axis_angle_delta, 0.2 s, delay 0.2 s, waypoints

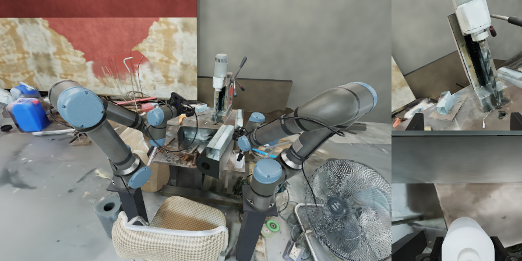R 277 -269 97, 5 19 -98, 96 -26 0, 51. L 321 67 413, 92 -33 -20, -38 -87 -32, 87. Camera -676 -146 906, 82 14 -55, 17 -99 0

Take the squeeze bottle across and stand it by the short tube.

right position: 0.0 0.0 0.0; rotation: 0.95 -0.16 0.27 0.2; gripper: 1.2
left position: 0.0 0.0 0.0; gripper: 8.8
